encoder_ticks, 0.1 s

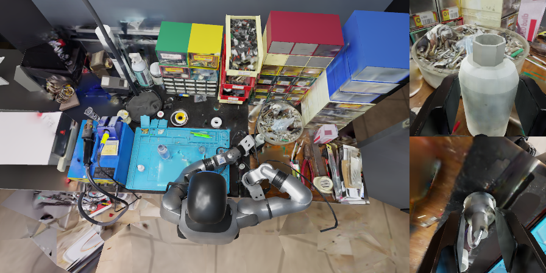R joints -69 -92 59 -41 -18 -61 65, 139 -159 17, 1 2 -100, -48 88 1, 26. L joints -69 -4 -54 28 -43 13 14, 332 -223 66, 56 -82 -11, -83 -56 0, 45. Camera -30 11 1007, 36 2 -93, 5 -100 0
1261,1002,2716,1584,1847,1351,2790,26,1263,2006,1433,2367,1556,2199,2204,45

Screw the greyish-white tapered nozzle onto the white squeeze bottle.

1266,941,2590,1592,1732,1245,2603,9,1242,2069,1460,2268,1520,2277,2197,28
